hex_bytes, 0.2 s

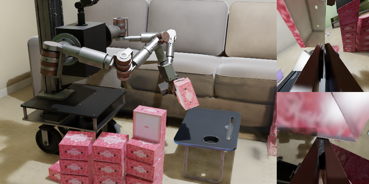R 190 598 1683, 36 92 -17, 19 -24 -95, 0. L 226 685 1852, 21 14 -97, -92 36 -15, 3. Camera 1142, 0 34 94, 100 0 0

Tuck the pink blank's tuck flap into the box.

80E8117E2800800800FFF800800800800800800FFF
